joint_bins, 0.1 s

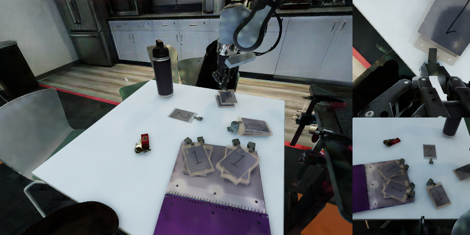R joints -36 46 9 -112 -29 160 36, 542 -260 50, 1 -7 -100, 65 76 -5, 20. Camera 403 541 467, 37 -70 -61, -91 -42 -7

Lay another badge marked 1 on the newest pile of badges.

129 129 127 129 128 128 128 0
